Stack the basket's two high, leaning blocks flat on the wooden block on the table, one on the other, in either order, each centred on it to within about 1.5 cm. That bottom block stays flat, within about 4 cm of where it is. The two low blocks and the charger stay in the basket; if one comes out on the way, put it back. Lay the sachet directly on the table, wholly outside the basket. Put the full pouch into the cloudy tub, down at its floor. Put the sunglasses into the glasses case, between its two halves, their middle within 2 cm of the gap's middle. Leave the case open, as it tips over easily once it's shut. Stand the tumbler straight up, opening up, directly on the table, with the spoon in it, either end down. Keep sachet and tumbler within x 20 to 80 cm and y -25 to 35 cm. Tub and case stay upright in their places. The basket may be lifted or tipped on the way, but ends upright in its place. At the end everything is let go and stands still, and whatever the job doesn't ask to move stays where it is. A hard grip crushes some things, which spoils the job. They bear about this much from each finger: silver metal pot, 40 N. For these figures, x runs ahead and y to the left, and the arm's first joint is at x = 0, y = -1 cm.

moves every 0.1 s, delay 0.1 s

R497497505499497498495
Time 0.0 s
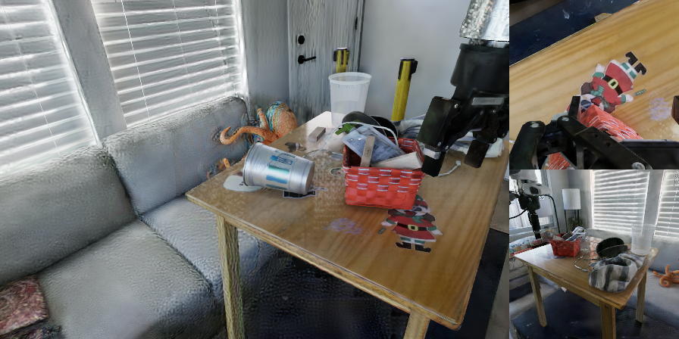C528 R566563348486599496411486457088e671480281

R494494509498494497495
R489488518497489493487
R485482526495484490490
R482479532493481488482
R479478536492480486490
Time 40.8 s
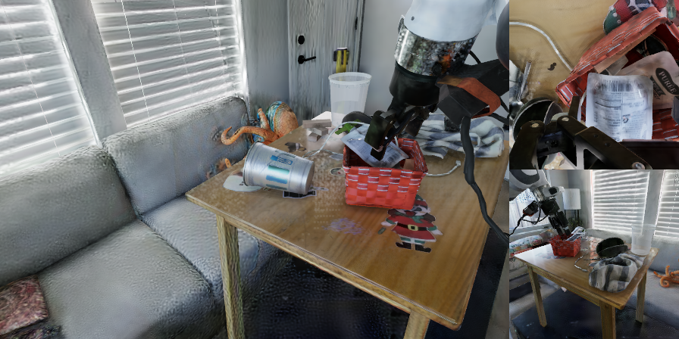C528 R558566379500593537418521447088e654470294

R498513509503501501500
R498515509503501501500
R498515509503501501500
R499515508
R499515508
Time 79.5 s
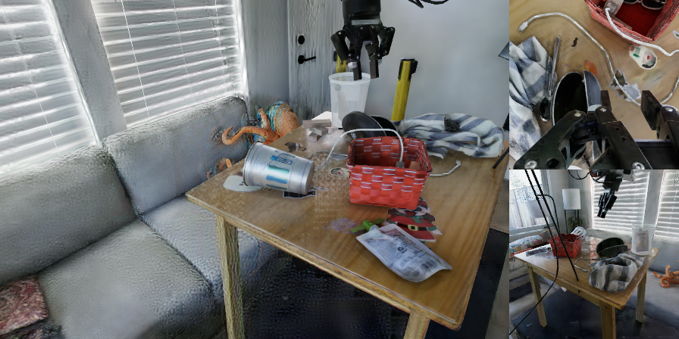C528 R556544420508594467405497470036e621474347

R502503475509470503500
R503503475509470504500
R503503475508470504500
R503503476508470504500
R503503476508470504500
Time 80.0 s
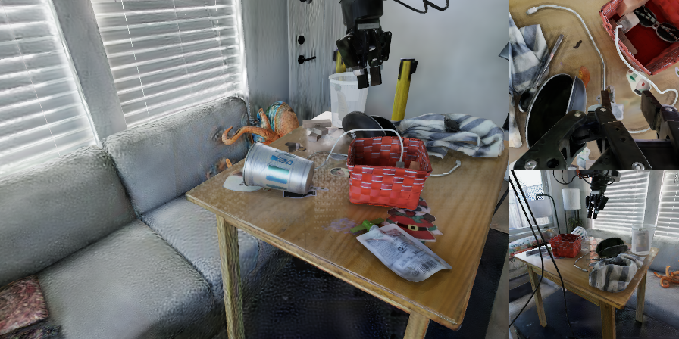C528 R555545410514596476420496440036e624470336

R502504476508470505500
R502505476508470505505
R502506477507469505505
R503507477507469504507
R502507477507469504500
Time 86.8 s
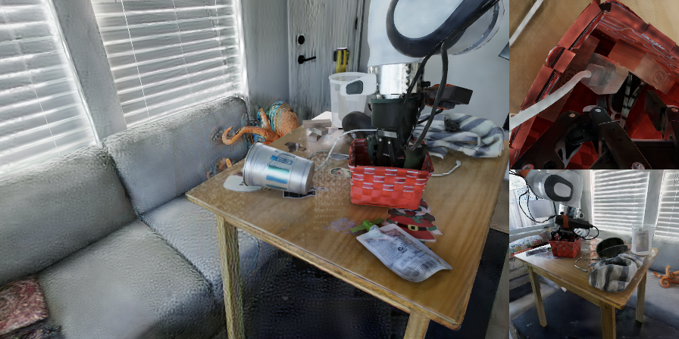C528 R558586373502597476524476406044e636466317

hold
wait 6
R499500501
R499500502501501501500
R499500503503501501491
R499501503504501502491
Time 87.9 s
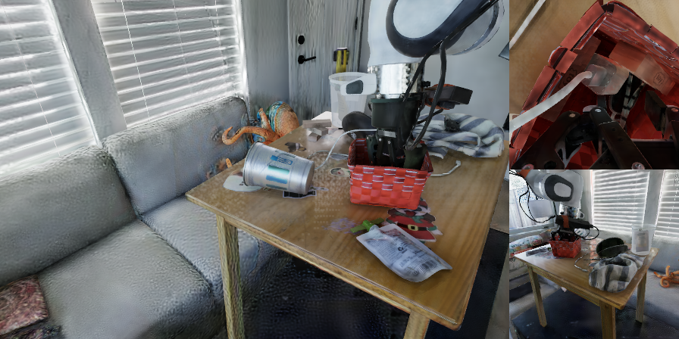C528 R558586373501597477523477406043e636466317

R499501502505502502493
R501502501506502502500
R502502501507502502500
R503503500507503502500
R504504500508503502500
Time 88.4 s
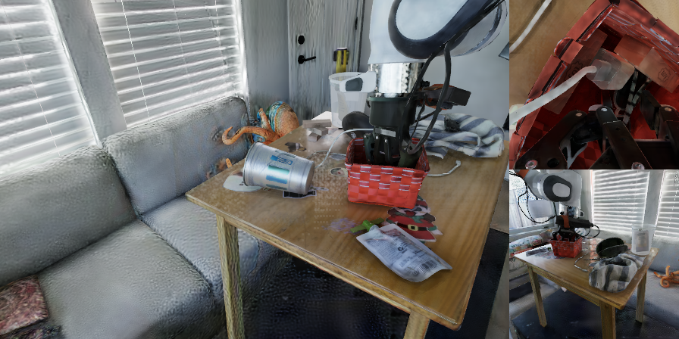C528 R556585375498598481524482405035e637466316

R505504500508503502500
R505505500507503501500
R505505500506504500500
R506505500505503500500
R506505500504503499500
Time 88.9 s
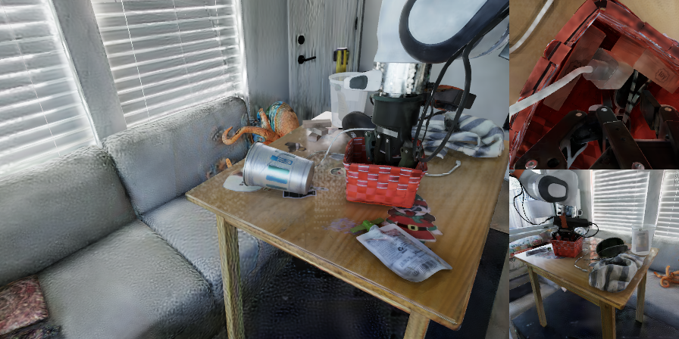C528 R555585376495599487523488403035e639466313

R506506499503503499500
R506506499503502498500
R506506499503502498500
R506506498
R506506498
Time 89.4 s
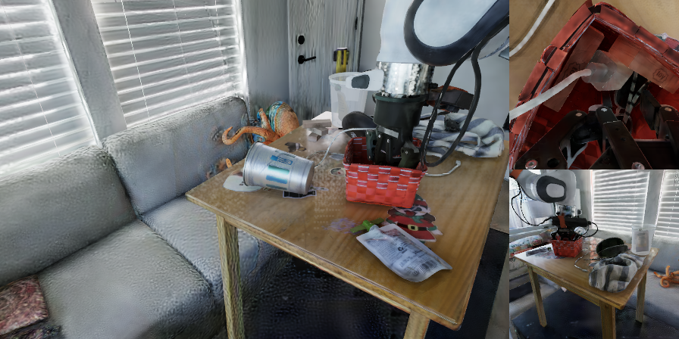C528 R555585376494599489521491403035e640466312

R506506498
R506506498
R505506498
R505506498
R505506498
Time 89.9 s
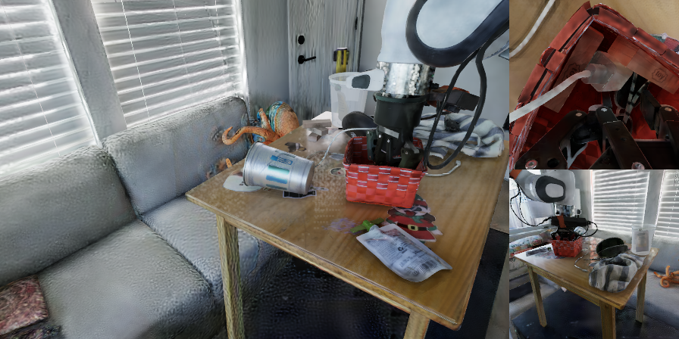C528 R556585376494599490521492403035e640466312

R505506498
R505508498
R505510498
R505510498
R505510498
R505510498500499498465
R505510498500499498465
R505510498500499498467
R505511498499500498476
R505511498499500498485
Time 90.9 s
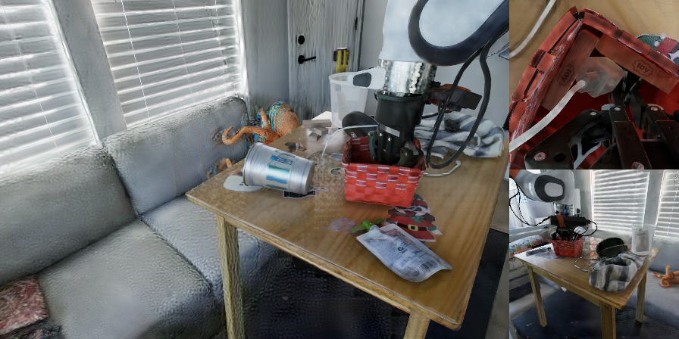C528 R556584376493599491521493402011e641466311

R505512497498499498494
R505513496498499497500
R505512495498499497500
R505512495498499497500
R505512495498499497500
R505512495498499497500
R505512495498499497500
R505512495498499497500
R505512495498499497500
R505512495498499497500
R505512495498499497500
R505512495498499497500
R505512495498499497500
R505512495498499497500
R505512495498499497500
R505512495498499497500
R505512495498499497500
R505512495498499497500
R505512495498499497500
R505512495498499497500
R505512495498499497500
R504504496498499497500
R503497498498499497500
R502488498498499497500
R501479499498499497500
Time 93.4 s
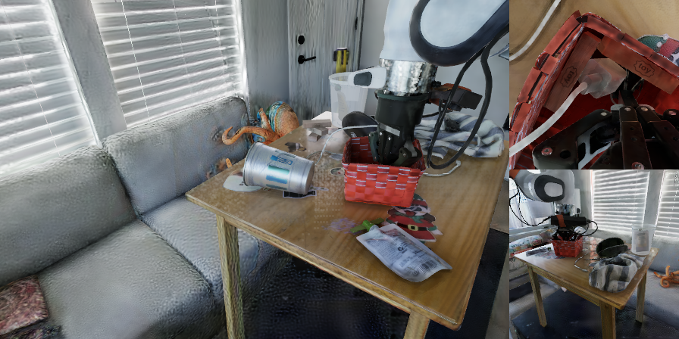C528 R556584377493599492521494402000e641466311

R499464499499499497500
R497451500500499496500
R496451500501498495514
R495458499502498495512
R495467498503498493523
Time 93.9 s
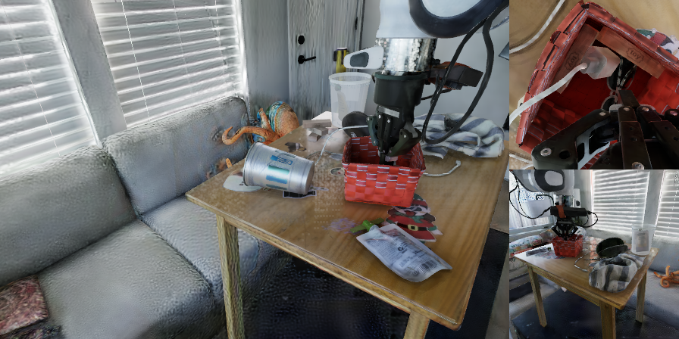C528 R555574377496600493522494403006e642466309

R494473498504497492514
R493475499505497491531
R492475499505497490524
R493478500504497491517
R493480500503498492508
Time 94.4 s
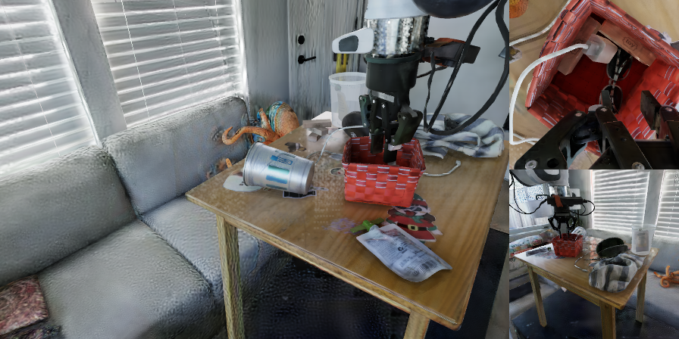C528 R553567376504600501526500403040e642466307

R495485501501499494500
R497489502500500496500
R498491502499500497500
R499492502498501497500
R499492501498501498500
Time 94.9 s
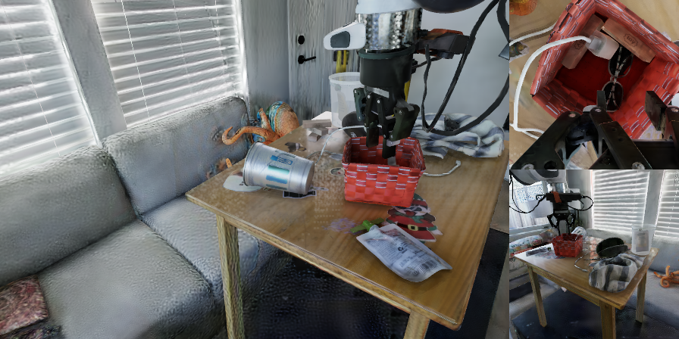C528 R551565376508600504528502404044e641466307

R499492501
R499493502
R500495502
R500498501
hold
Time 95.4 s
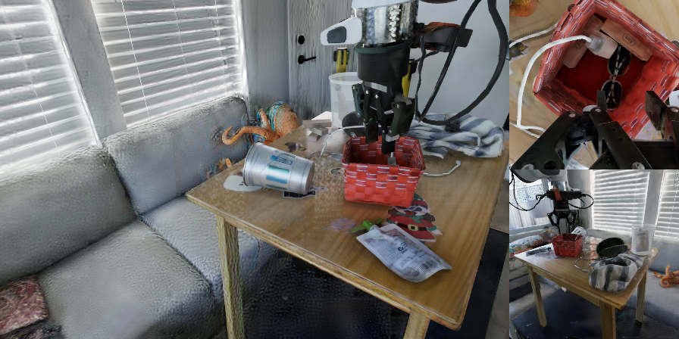C528 R551563376510599503527500404044e640466308

hold
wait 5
R503504500497499501500
R505509502493498503500
R509516504488496505500
R510522504483495508500
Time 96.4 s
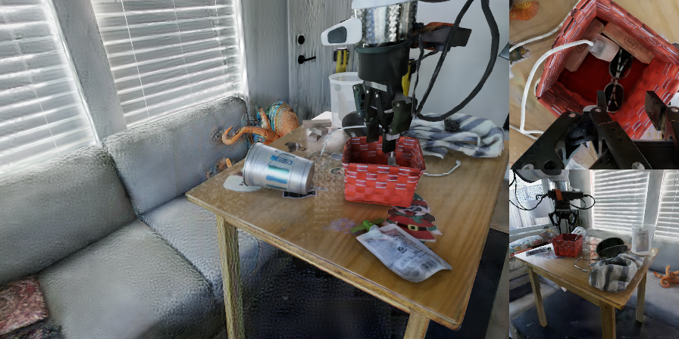C528 R552564378510600501527498404044e640466310

R508522502483495508500
R505520500486496507500
R501515497490497506500
R498512495493497505500
R497510494495497504500
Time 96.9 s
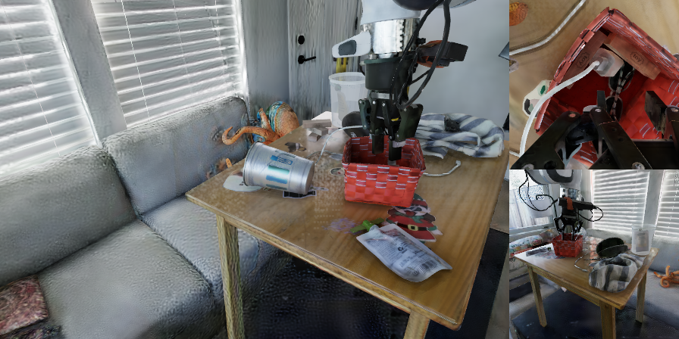C528 R556570380505599485530484406044e638466314

R497509494497498504500
R497511494497498504500
R497514494498499504500
R496521493498499504500
R495525494499499505500
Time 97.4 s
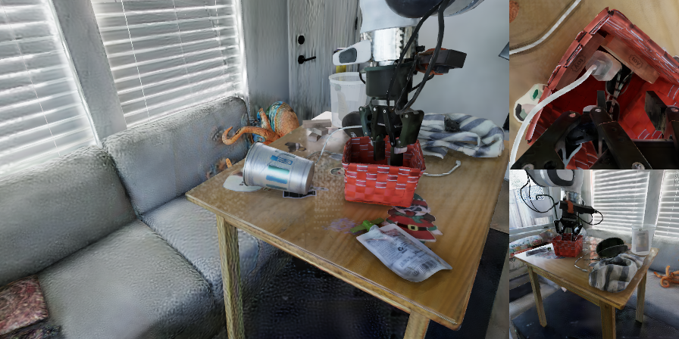C528 R557573379506598483530482406044e637466316

R494526493499499505500
R494521494499498505500
R494517494500498504500
R494514495500499504500
R494513495500499505500
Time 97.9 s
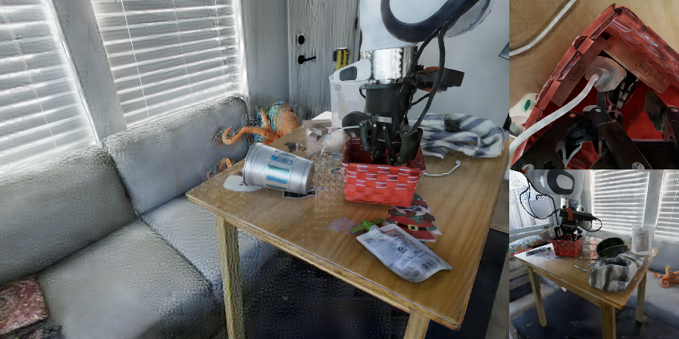C528 R557580378506598482531481407044e636466317

R494513495500499505500
R494514495500499504500
R494514495500499504500
R494512496499499504500
R494509496499499504500
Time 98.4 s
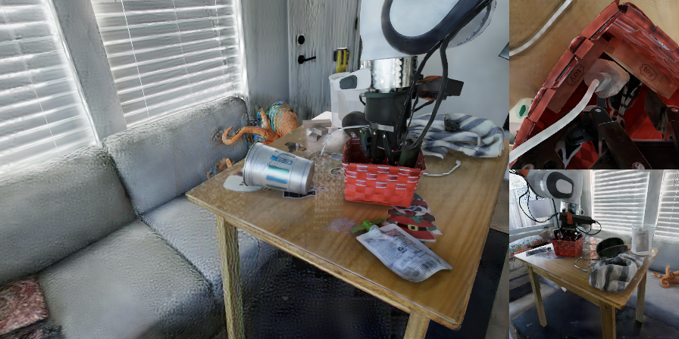C528 R557584377505598482531481407044e635466318

R494506497500499504500
R494504497500499505500
R494504497500499505500
R496503497500499504500
R498501498
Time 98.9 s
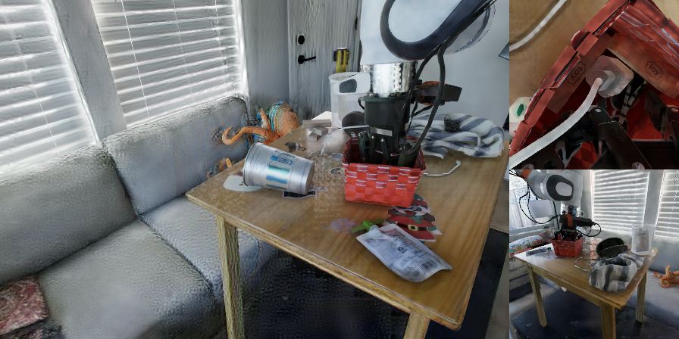C528 R556586377503598482531482407044e634466318

R500500499
hold
R502498500
R502498500
R502498500
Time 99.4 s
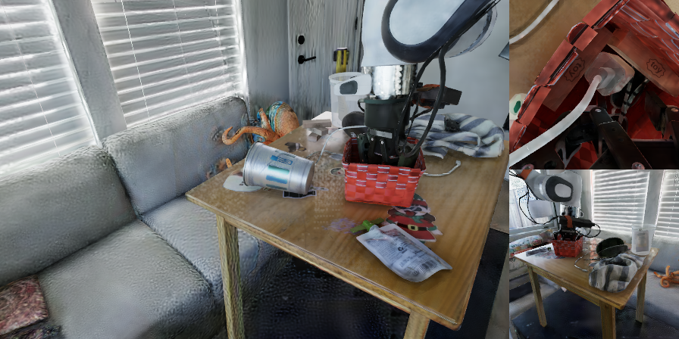C528 R555586376501598482532482407044e635466318

hold
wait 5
R500501500501500500500
hold
R500502500503500500500
R500502501504500501500
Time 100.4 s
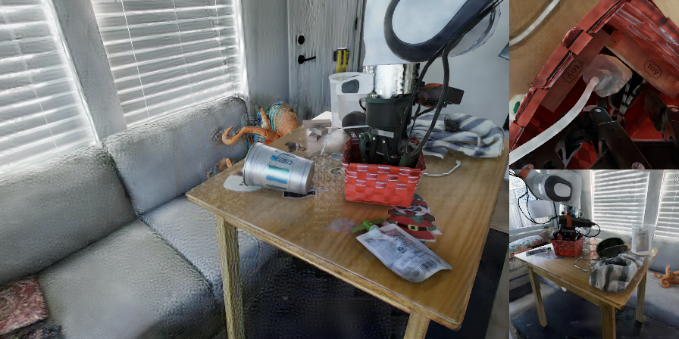C528 R555586376501598482532483407044e635466317

R500501501504500501500
R501501501503501500500
R502502501
R501503501
R501504501
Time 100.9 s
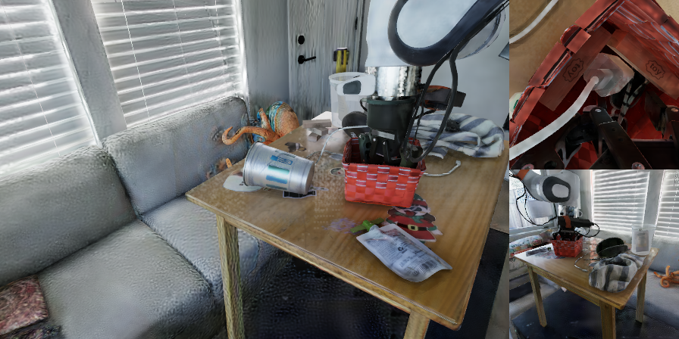C528 R555586376500599484533485407044e636466316

R501504501
R501504501
R501504501
R501504501
R501504501501501499460
R501504501501501499460
R502504500501501499460
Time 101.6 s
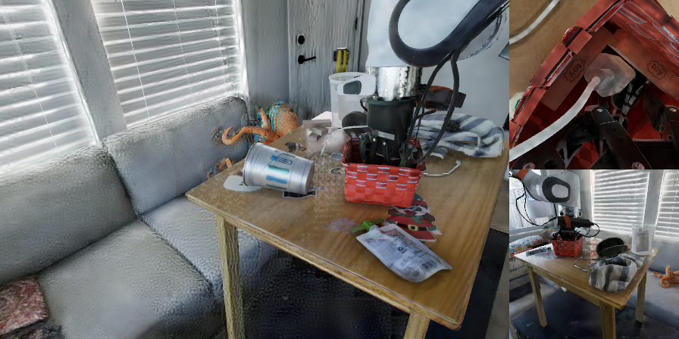C528 R555586376499599485533486407038e636466316

R502504499501500498467
R502504499501500499467
R502504499500499499467
R502504499
R502504499
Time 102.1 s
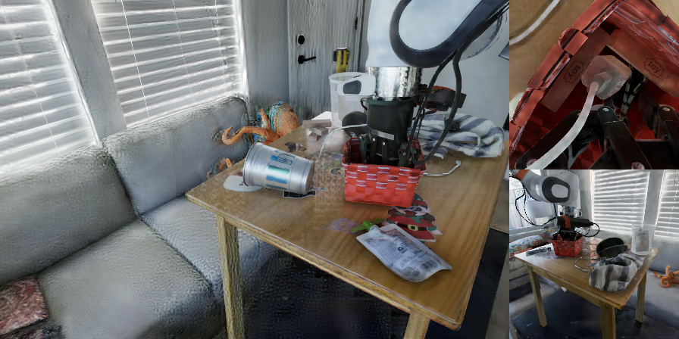C528 R555586376499599486532487406033e636466316

R502504499
R502504499
R502504499
R502504500
R502504499
R502504499
R502504500
R502504500
R502504500
R502504499
R502504499
R502504499
R502504500
R502504500
R502504500
R502499499
R501495499
R501491499
R500486499
R500480499
R499474499
R498467498500500499470
R497461499500500499470
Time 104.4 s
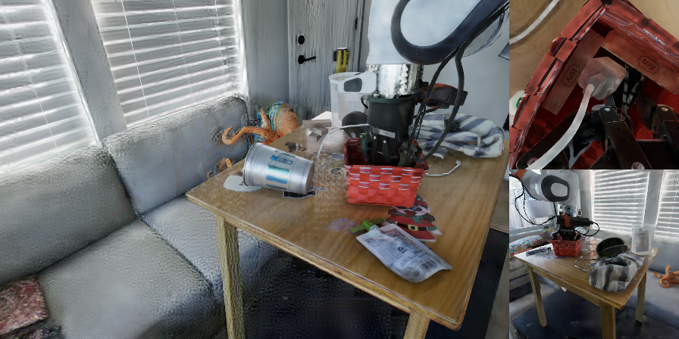C528 R555585376499599486532487406030e637466315

R496458499500500499470
R496457499
R497465499
R498474500
R498482500
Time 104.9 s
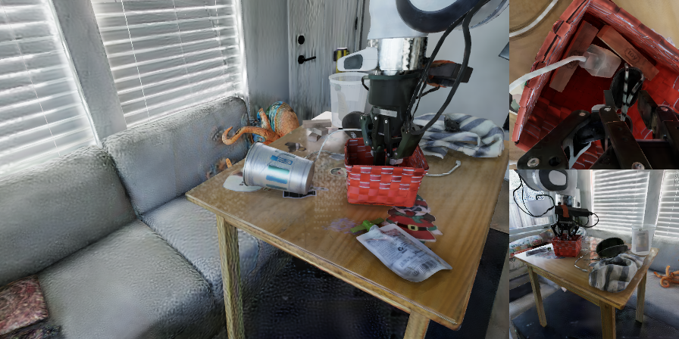C528 R554575376499599487532488406030e640466312

R499486500
R498487500
R498487500
R498488500
R498492500
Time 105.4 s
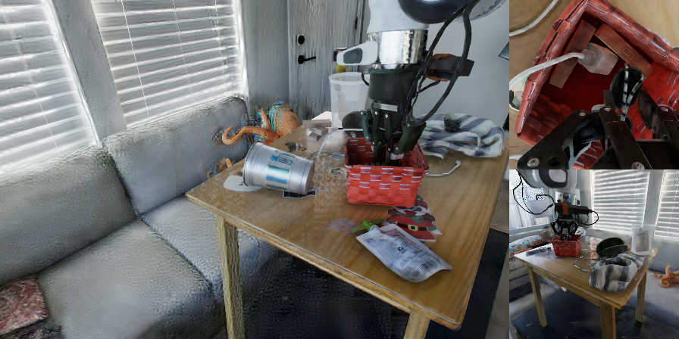C528 R554573376500599487532487406030e640466311

R499496500
hold
hold
hold
hold
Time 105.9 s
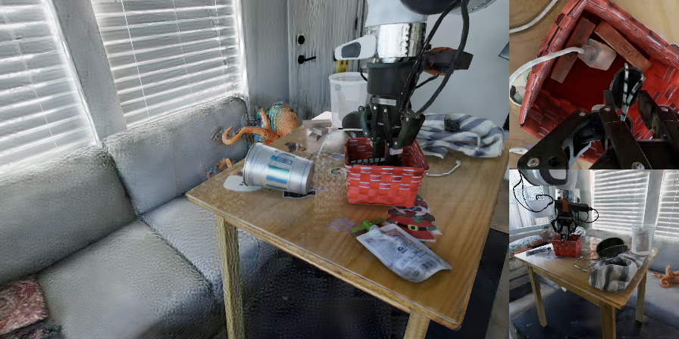C528 R554571375500599486532487406030e640466311

hold
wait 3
R499489500
R498477499
R498460504499503499490
R498447510498506499490
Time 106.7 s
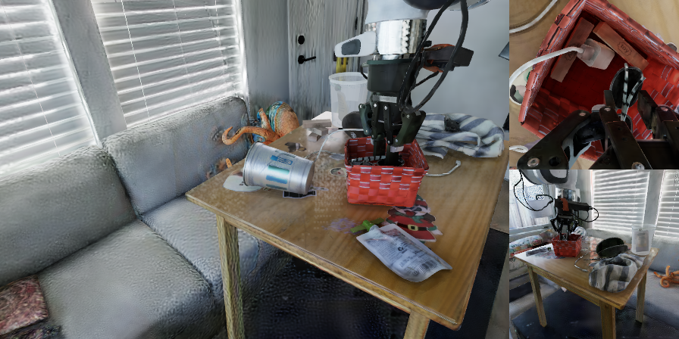C528 R554569375501599486532486406030e641466311

R503451521496512497490
R507461531494518495490
R511474538493522493490
R510484543492523492490
R508489544491523492490
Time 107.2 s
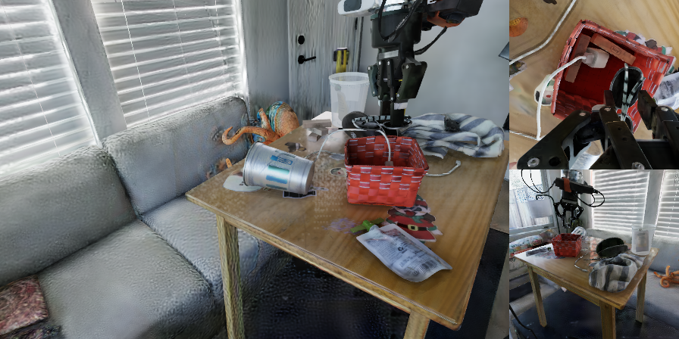C528 R557553383502598480513480403030e640466314

R507490545490524492490
R506490544490524492490
R506490544490524493490
R505492544490524493490
R504493543490524494490
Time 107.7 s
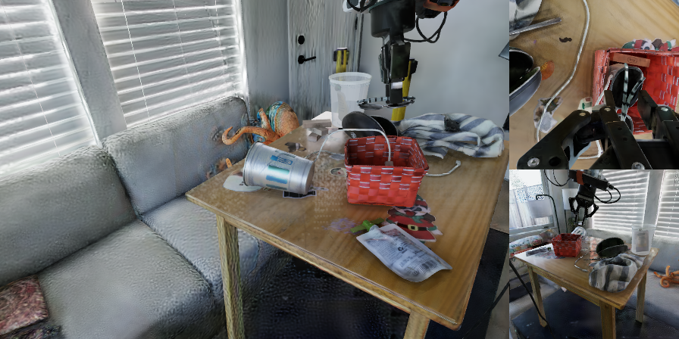C528 R563549398505595470481471406030e633467325

R503496542490524494490
R501498542490524495490
R500501541489525495490
R500503542489525495490
R500506542489525496490
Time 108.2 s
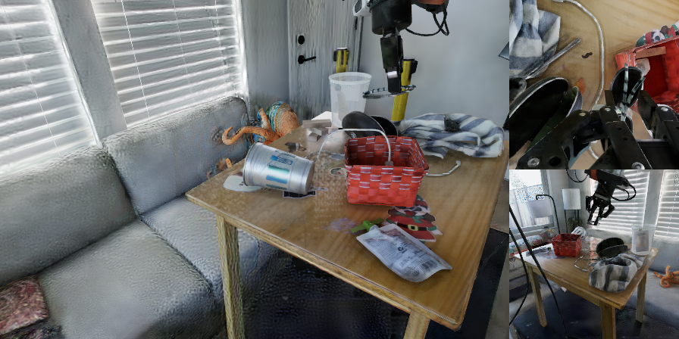C528 R569549412504591460450467420030e627470339

R500509543490525496490
R501510543490525496490
R500510541490523496490
R497507532492518498490
R495506529493515499490
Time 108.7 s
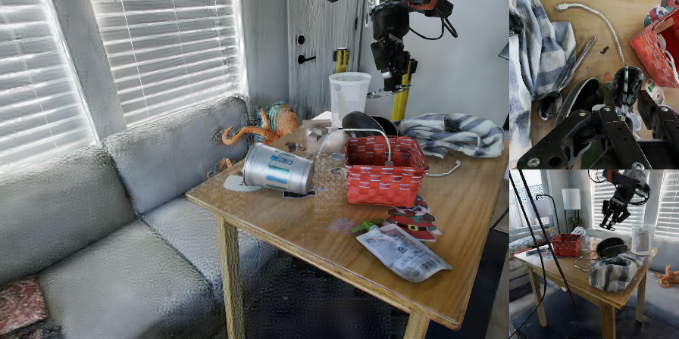C528 R574552426499587450426466442030e622477352

R494504525494513500490
R494503522494512500490
R494503520495511501490
R494502517496509501490
R494502515496508502490
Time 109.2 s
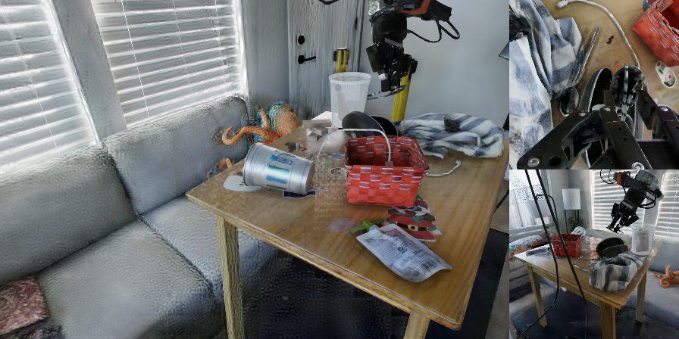C528 R575555433495584447416467456030e620482361

R494501513496507502490
R494501513496507502490
R494501514496507502490
R494501513497506502490
R493501510497505503490
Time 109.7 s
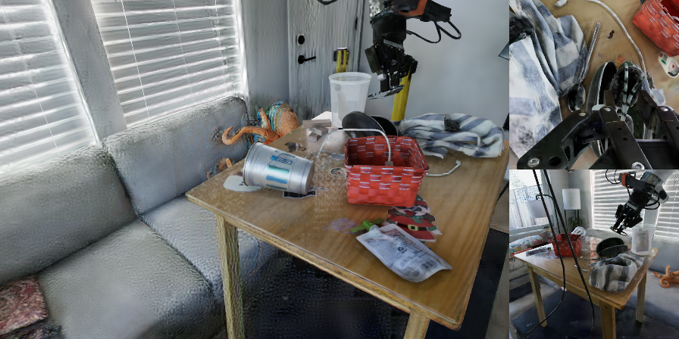C528 R576556437493583445413469463030e620485364

R492500507498503503490
R492499505498503504490
R492499504498502504490
R492499504498502504490
R494500504499501503490
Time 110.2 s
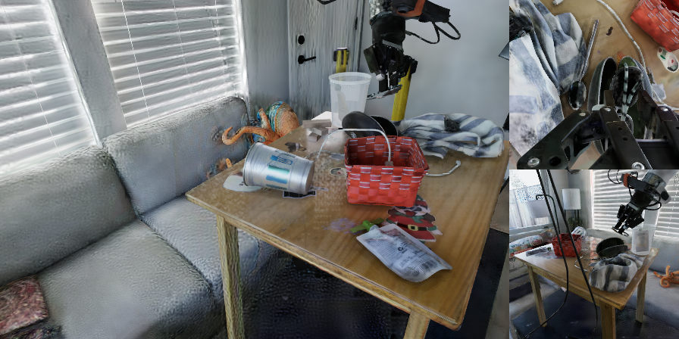C528 R575556438492583444412468466030e619486366

R496500503
R498500501
hold
hold
hold
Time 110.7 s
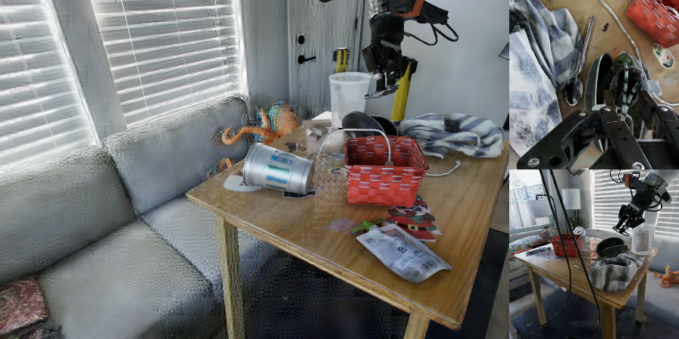C528 R574556439489582444412466467030e619488367

hold
hold
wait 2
R498506498
R494512496500500499490
R492520495
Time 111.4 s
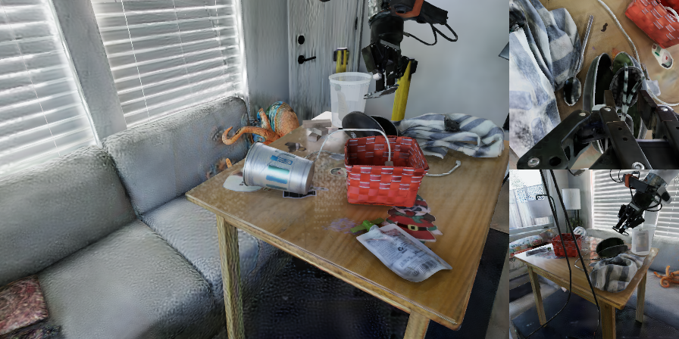C528 R574556439489582443412465467030e619488368

R490527496
R490532497
R490531498
R492527498502501498490
R493523498503501499490
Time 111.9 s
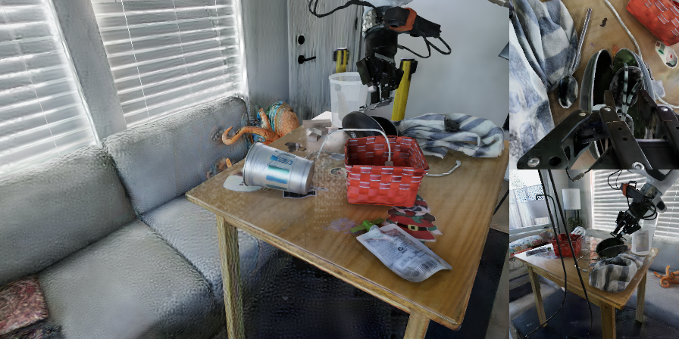C528 R571564437490581442412465467030e618488368

R494519499503501499490
R495517499503501499490
R496514499
R496514499
R496514499
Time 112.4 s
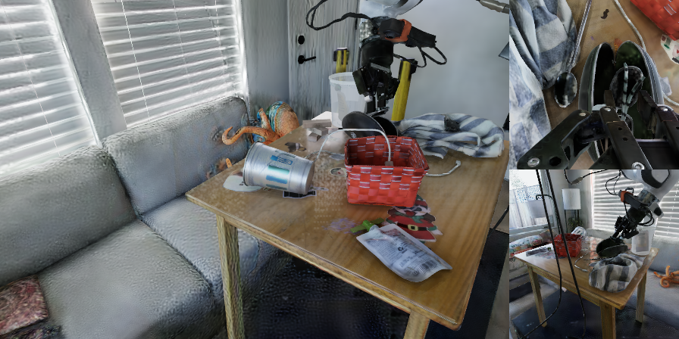C528 R569569436490581442412466467030e617489368

R496515499
R497512499
R497510500
R498508500
R498507501
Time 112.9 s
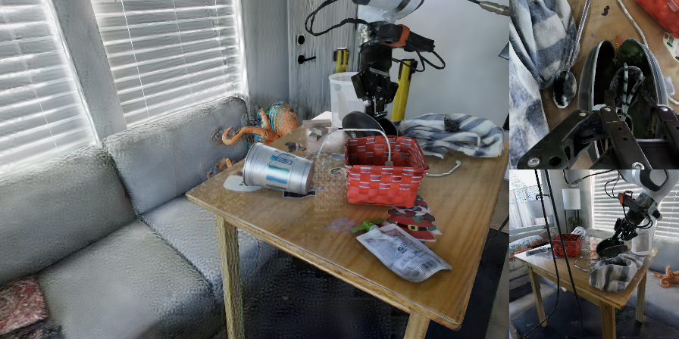C528 R569571436490581442412466467030e617489368

R498506501
R498506501
R499505500
R500503499
R502501499
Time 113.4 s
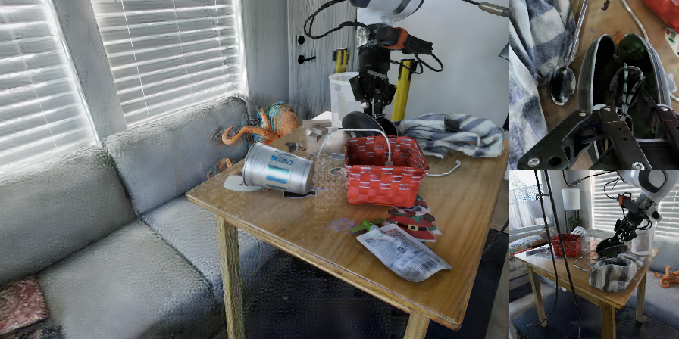C528 R567573436490582444412466467030e617489368

R503499500
R504497500
R503497499
R502498499
hold
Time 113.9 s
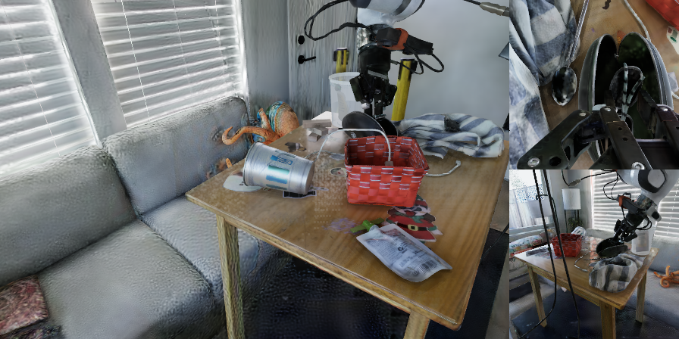C528 R568573436490582444412467467030e617488367

hold
hold
hold
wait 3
R501500501500499500514
R501500501500499500506
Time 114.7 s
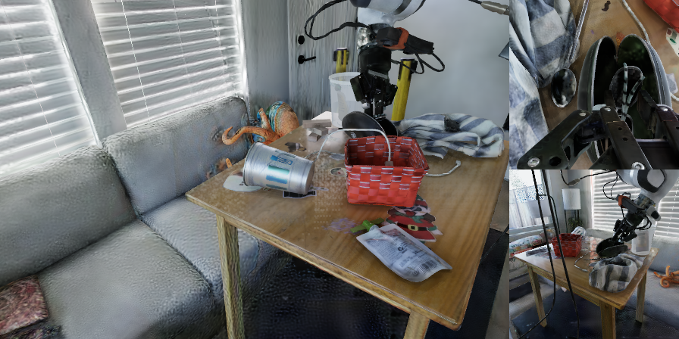C528 R568572436490582444412467467030e617488367

R500500501500499500506
hold
hold
hold
hold
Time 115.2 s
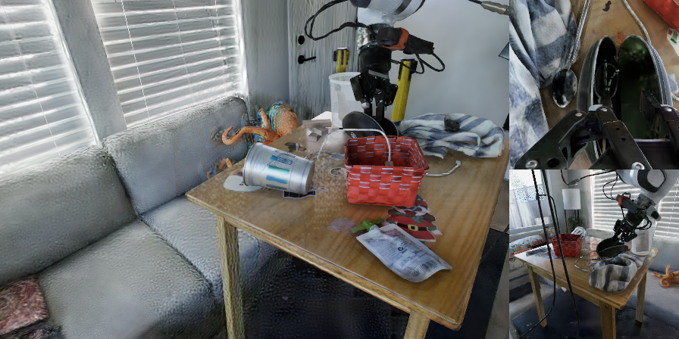C528 R568572436490582444412467467035e617488367

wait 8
R503492501
R506482502
R507468500500499500500
R507458499501498500500
R495462490503495500509
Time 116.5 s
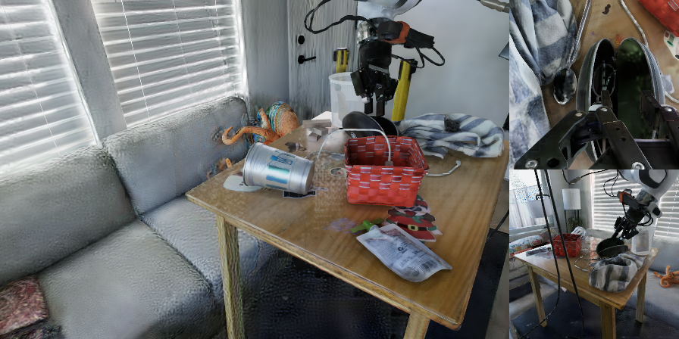C528 R569568437491583445412467465035e617488366

R482469480505492499509
R471477472506490499507
R464483466506488498506
R463487465507488498507
R465490466507489499505
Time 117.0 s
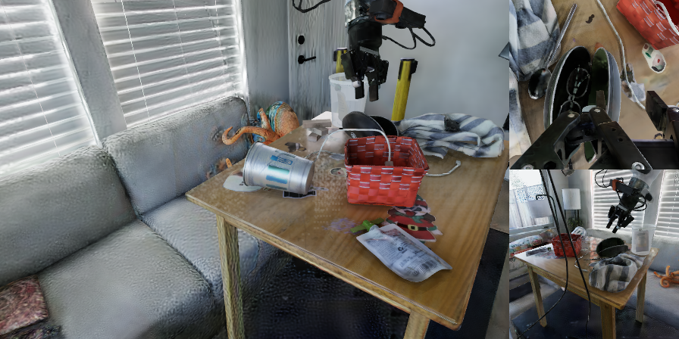C528 R560558431498586449417470452048e615485362

R466492467508490499507
R467493468508491499507
R467493468508491499505
R466495468508491500506
R465497468509491500506
